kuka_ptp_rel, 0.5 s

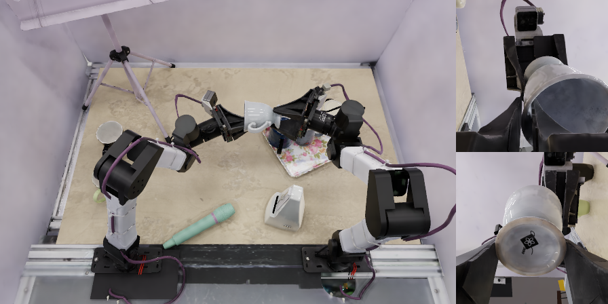R joints 3 88 42 45 -62 90, 341 -122 247, 44 90 -1, -2 0 -100, 65. L joints -31 114 51 73 35 -101, 348 -53 208, 39 -91 14, 2 16 99, 8. Camera -152 18 966, 47 -1 -88, 0 -100 0

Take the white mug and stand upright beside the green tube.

R: PTP_REL {A1 -0.01, A2 -0.01, A3 0.01, A4 -0.03, A5 0.44, A6 -0.02}
R: GRIP(86.4)
L: PTP_REL {A1 0.04, A2 -0.28, A3 -0.15, A4 -0.41, A5 0.00, A6 0.14}
L: GRIP(0.0)
